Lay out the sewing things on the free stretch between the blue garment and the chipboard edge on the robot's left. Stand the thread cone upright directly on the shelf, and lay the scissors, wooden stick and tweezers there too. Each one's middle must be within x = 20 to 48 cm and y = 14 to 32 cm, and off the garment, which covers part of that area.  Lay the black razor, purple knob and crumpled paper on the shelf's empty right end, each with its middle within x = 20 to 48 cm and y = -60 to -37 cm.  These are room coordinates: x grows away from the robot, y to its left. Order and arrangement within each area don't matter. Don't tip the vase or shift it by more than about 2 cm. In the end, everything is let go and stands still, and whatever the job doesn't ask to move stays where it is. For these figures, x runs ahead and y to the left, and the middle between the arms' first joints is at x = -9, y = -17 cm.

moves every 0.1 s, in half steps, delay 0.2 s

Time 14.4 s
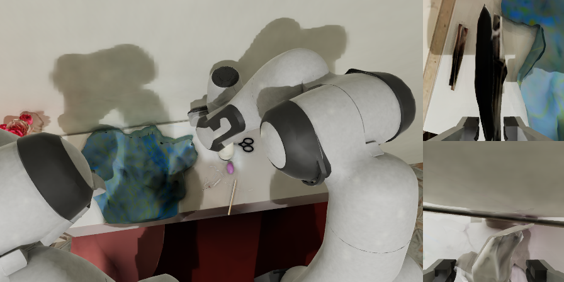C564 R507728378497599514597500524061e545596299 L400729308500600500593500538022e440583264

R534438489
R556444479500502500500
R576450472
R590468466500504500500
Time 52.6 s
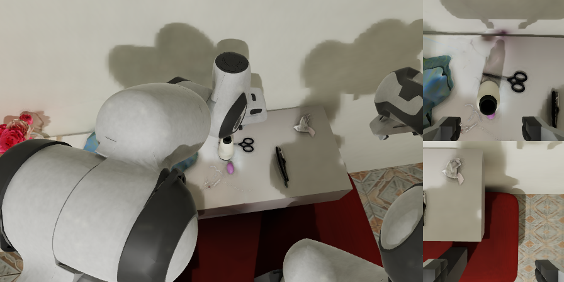C564 R622679337500600500599500513077e565574247 L513698353503600501599496514055e469581264

L495496497499502506500
L497496498
L496498500
L496498500
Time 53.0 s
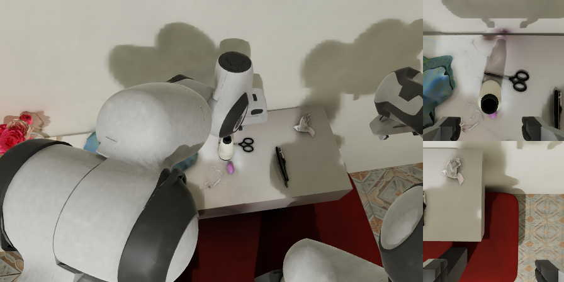C564 R622679337500600500599500513077e565574247 L513698353501600500599499513055e470581264

L496498500
hold
hold
hold
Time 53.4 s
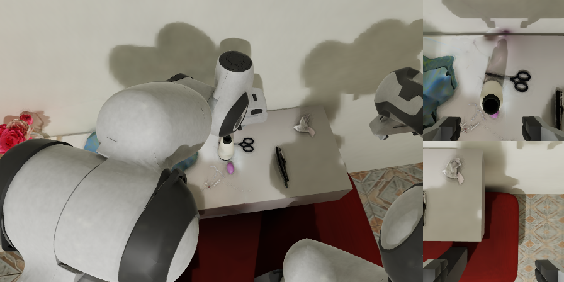C564 R622679337500600500599500513077e565574247 L513698353500600500599500513055e470581265

hold
L500516496
L500536496
L498554495
L500568496
L501572498
L503572499
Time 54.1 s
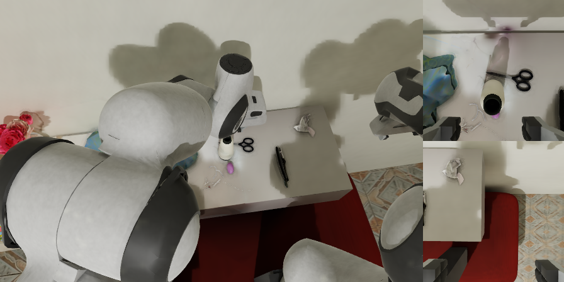C564 R622679337500600500599500513077e565574247 L512702352499600499599501512055e470582267

L503560502
L503550502
L503536502
L503528502
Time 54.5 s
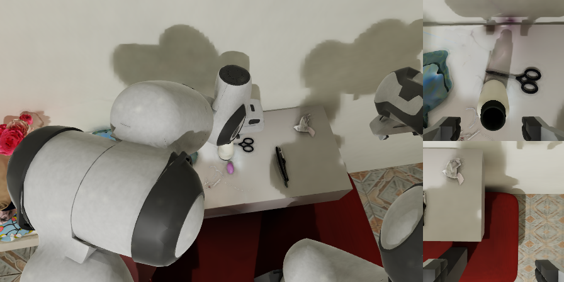C564 R622679337500600500599500513077e565574247 L512709352499600499599501512055e471584271

L502520504
L502518504
L502518504
L503518502
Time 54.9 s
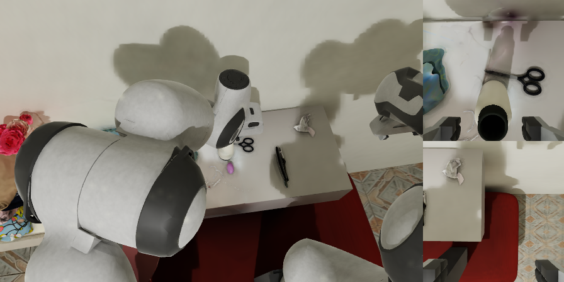C564 R622679337500600500599500513077e565574247 L512713352499600499599501512055e471586273

L503516502504498498495
L503514502504498498495
L503512502504498498491
L503510502504500498491
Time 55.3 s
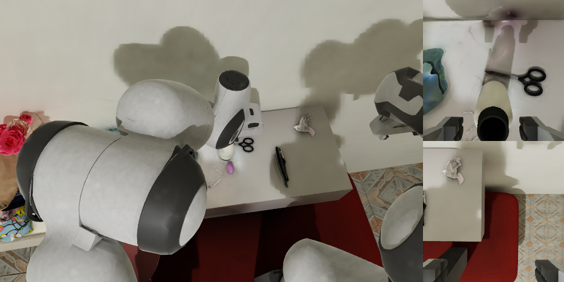C564 R622679337500600500599500513077e565574247 L512713352499600499599501512049e472586274

L502510504504500498491
L502510501502500497491
L500508500501500498491
L501504498501500498491
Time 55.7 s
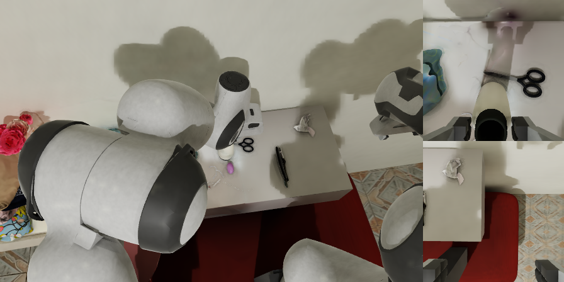C564 R622679337500600500599500513077e565574247 L513714352500600500599500513030e472586274

L499504497500500500495
L499504497498500499495
L499484497498500499495
L499464497498500499506
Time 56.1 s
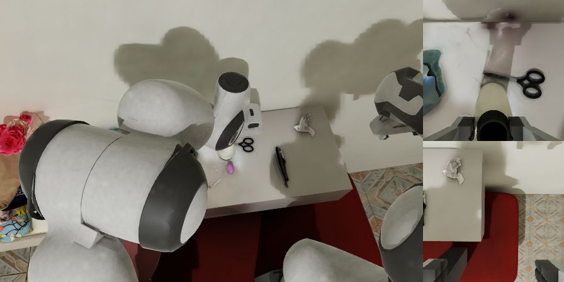C564 R622679337500600500599500513077e565574247 L513714353500600500599500513029e472586274

L499444497
L499424497
L500430496
L498442495
L499458493
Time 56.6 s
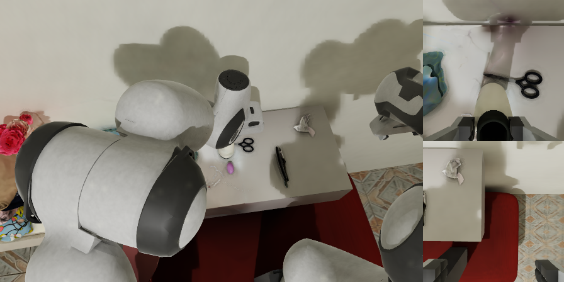C564 R622679337500600500599500513077e565574247 L513711353500600501599500513029e471585273

L498472492
L499478490
L499478490
L497478494
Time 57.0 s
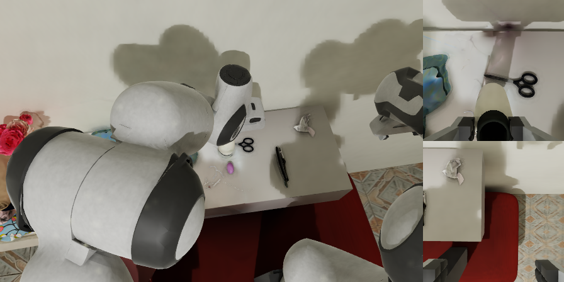C564 R622679337500600500599500513077e565574247 L513707353500600501599500514029e471584270

L497480498
L498488499
L498496499
hold
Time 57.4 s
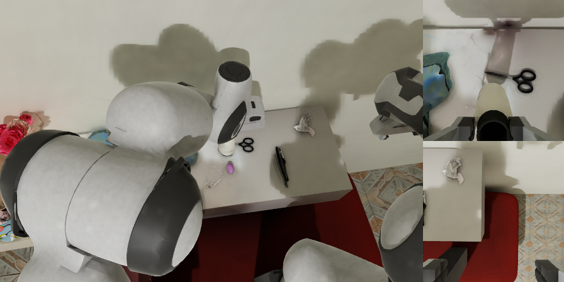C564 R622679337500600500599500513077e565574247 L513705352500600500599500513029e470583268

L501506498
L500506500
L500506500
L500506500
L500504500
L501504503
L501504503
L501502503
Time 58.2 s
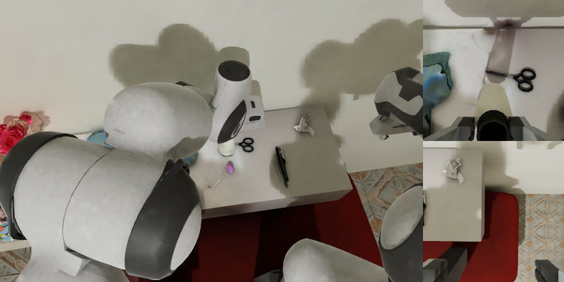C564 R622679337500600500599500513077e565574247 L512704352500600499599500513029e470583268

L501502503
L501502503
L501502503
L501502503
L502502504
L502502504
L502502504
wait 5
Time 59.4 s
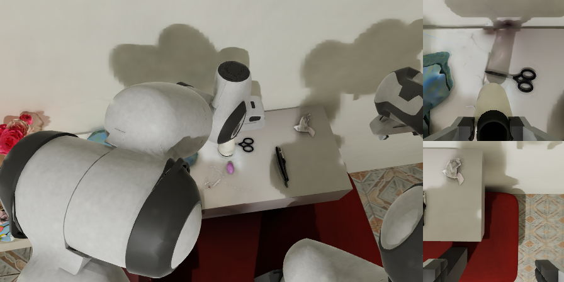C564 R622679337500600500599500513077e565574247 L513705352500600500599500513029e470583268

R472512500500500500495 L496470500
R444522501500502500495 L490444497
R442524501501502498493 L489442496
R427528500503502499493 L463440479
R420530498505502498493 L444444466
R410532497505502498493 L424448455
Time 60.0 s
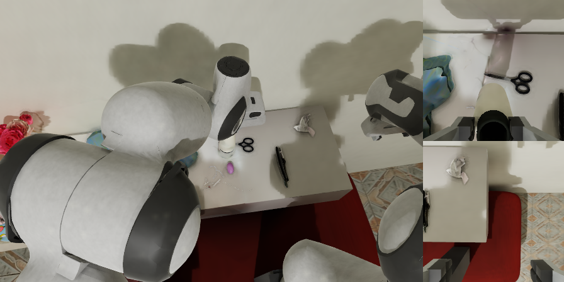C564 R615682338500600498599501513058e564574247 L512700354501600501599499513029e469582265

R424526496505502498495 L430458453
R422528495505502498493 L423466445
R420528496505504498505 L419472440
R412532496505504498500 L412478436
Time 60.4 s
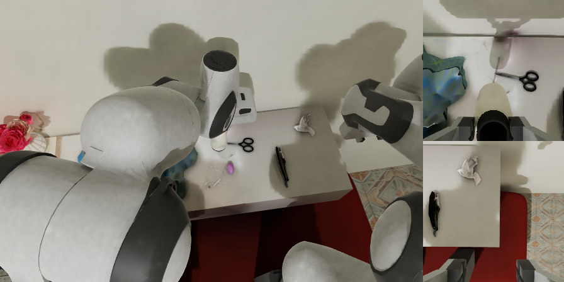C564 R605686338500600498599501513047e563574246 L505696352501600501599499513029e467579260

R424528496 L424480443
R424528496 L422480442
R421530497 L422480442
R414532497504504500500 L415480440
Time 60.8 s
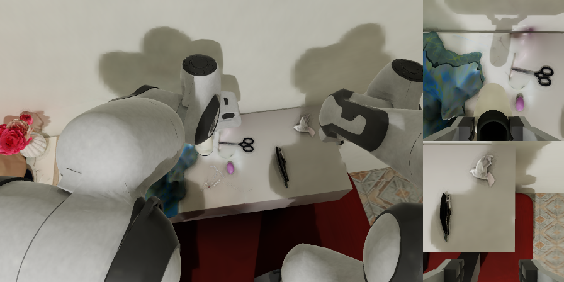C564 R592691338500600498599500512048e561574246 L493694346501600500599499513029e465576252

R426528497 L428482445
R424530496 L426482444
R423534498 L424482443
R415538500503504499500 L417482439
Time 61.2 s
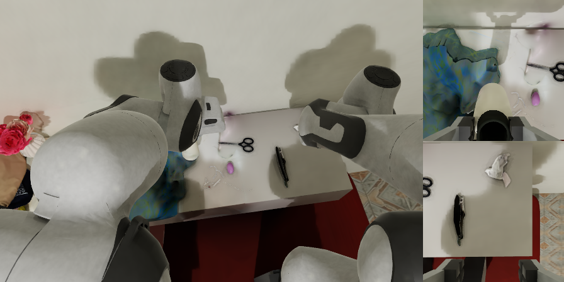C564 R582694338500600499599500511048e560574246 L483693342500600500599500513029e463575247

R428534501 L430484444
R425538503 L430482444
R422540504 L429482443
R413544503 L422482439
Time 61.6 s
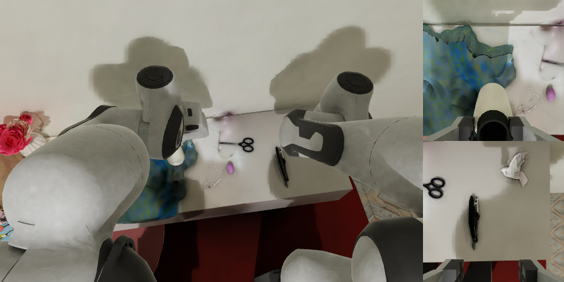C564 R570698338500600499600500510048e559574247 L472692338500600500599500513029e461574240

R426540504 L432484445
R423542502502504501500 L431484443
R422542504 L430486442
R412546505 L422486439
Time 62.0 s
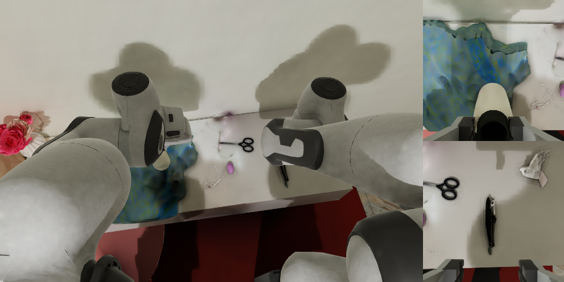C564 R559702338501600499600499509048e558574251 L462691333501600500599499514029e460574235

R426540504 L433486444
R423540507 L431486443
R419540509502502501500 L430486442
R410544513 L422486439
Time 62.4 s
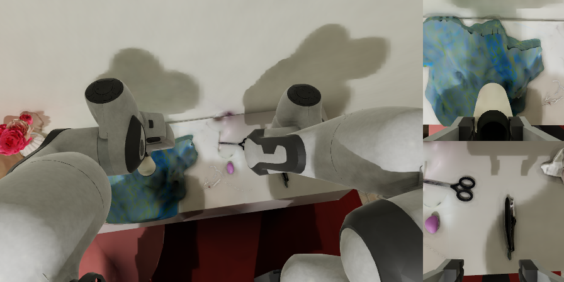C564 R547708337501600500600499508048e557575256 L450689328501600501599498514029e459574229

R423538514 L435488445
R419540514499502502500 L433488444
R416542514 L433488444
R409546515 L426488440
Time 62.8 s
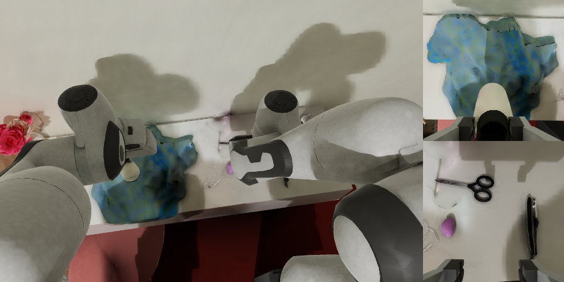C564 R536712337501600500600499506048e556576263 L439688324501600501599499514029e458574224

R420540515 L438490447
R424540512 L437490446
R430538513 L433490444
R429536512 L424488439
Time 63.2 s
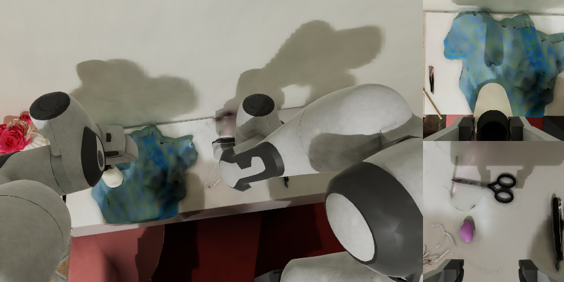C564 R526716337502600500600498506048e556577269 L429687319501600501599499514029e458575221

R446530513 L445490448
R465522512 L444498450
R483516513 L442504449
R492512514 L430512444
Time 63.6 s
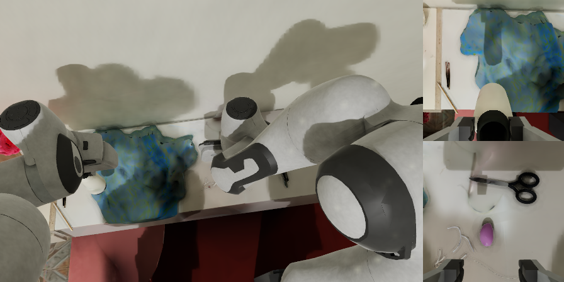C564 R517719337501600499600499506048e555580275 L417686314501600501599499514029e458575219

R495510513 L446510453
R494510510 L452532459
R493510508 L457554466
R494508503 L456574468
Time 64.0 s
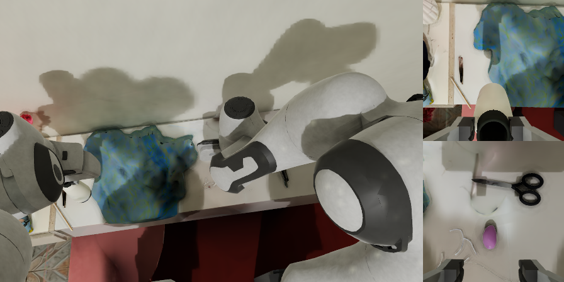C564 R517720338501600500600499506048e555580277 L408687308501600501599499514029e457575219

R496504502 L465594473
L477600480
L490596485
L496582491
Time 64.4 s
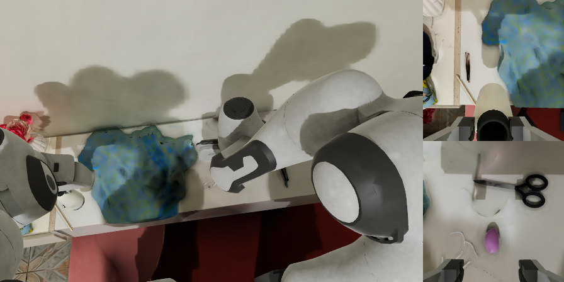C564 R516721339500600499600500506048e555581279 L402697305500600502599499514029e453574226

L501568494
L505554496
L508546498
L508536498
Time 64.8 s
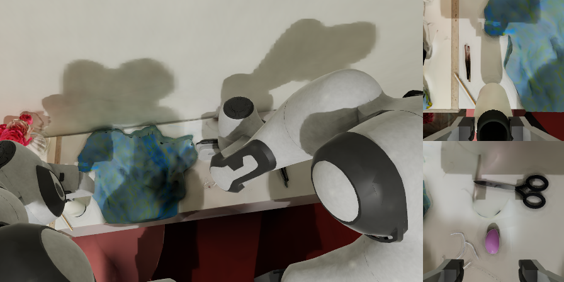C564 R516721339500600500600500506048e555581279 L400706304499600500599501514029e450574236

L510530499
L508528498
L508524498
L509522496
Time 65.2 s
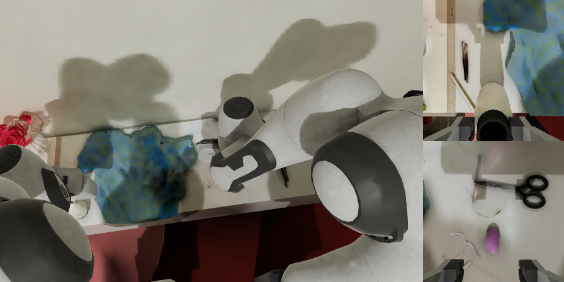C564 R516721339500600500600500506048e555581279 L400711304500600500599500514029e448575242

L509522496
L508518498
L508516498
L508512498500502500523
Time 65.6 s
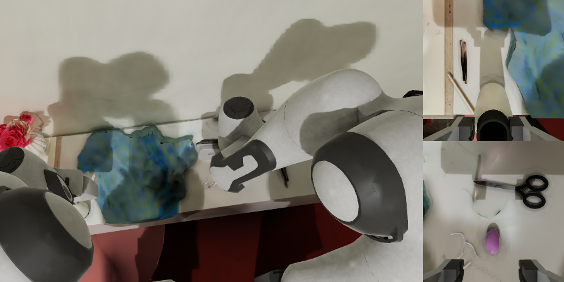C564 R516721339500600500600500506048e555581279 L400713304500600500599500514029e447576245

L508510498500502500523
L510508499501502498515
L511508497
L511508497
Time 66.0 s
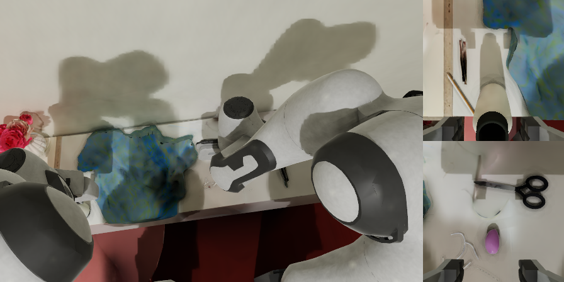C564 R516721339500600500600500506048e555581279 L400714304499600500599501513053e446576246

R502500497 L510508494
R502502497 L509506496
R502502497 L507504495
L505502496
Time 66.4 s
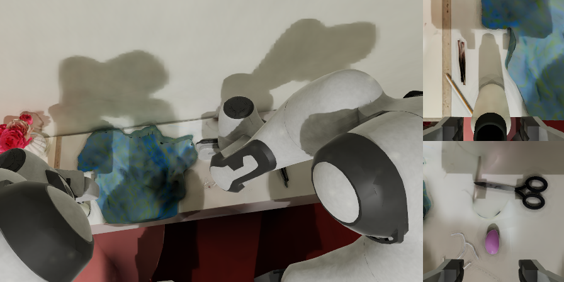C564 R516721339500600500600500506048e555581279 L401715304500600500599500513052e446576246

hold
hold
hold
hold
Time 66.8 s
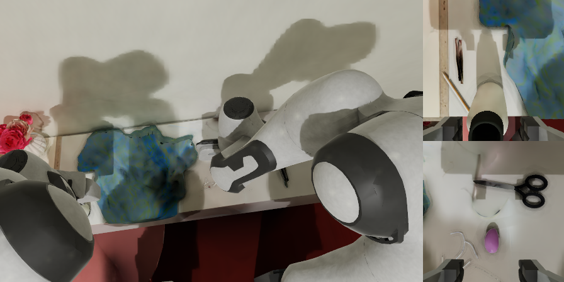C564 R516721339500600500600500506048e555581279 L401715304500600500599500513052e446576246

hold
R502518501500502500495
R501538503500504500495
R501556503502506501495
R494572503501506503500
R490578501498506503500
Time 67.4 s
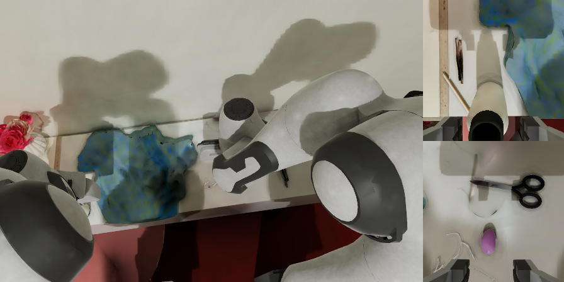C564 R517722339502600501600498506039e555582280 L401715304500600500599500513052e446576246

R489580503497504505500
R486568508497504505500
R485558514
R486546517
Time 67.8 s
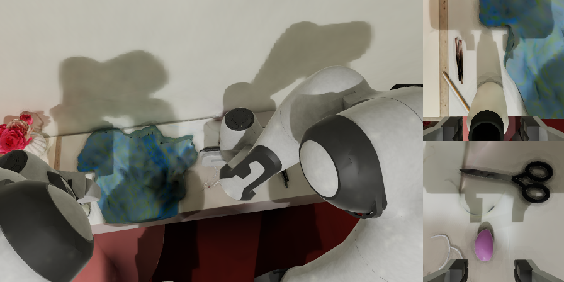C564 R518730338502600501600498504040e553585286 L401715304500600500599500513052e446576246

R486538517
R487532515
R488530514
R488528514
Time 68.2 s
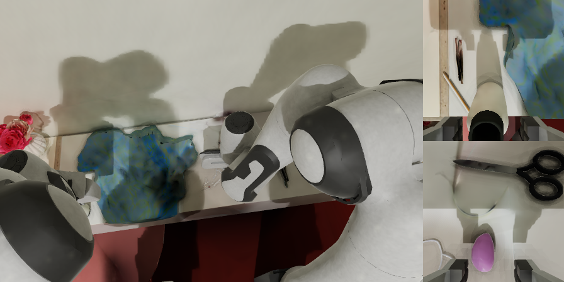C564 R518735338501600500600499504040e552588291 L401715304500600500599500513052e446576246

R489526512
R489524512499502502495
R489522512499502502495
R489520512499502502495
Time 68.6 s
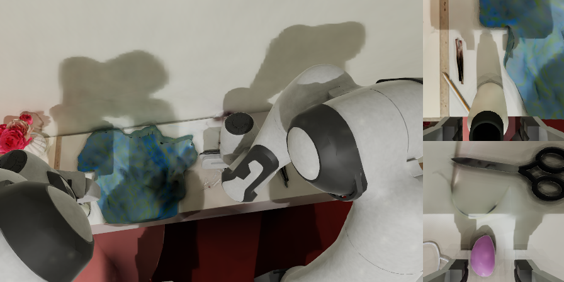C564 R518736338501600500600499504035e551589292 L401715304500600500599500513052e446576246

R489520512499502502495
R490518510499502502495
R493514508499500502495
R495510504499500502495
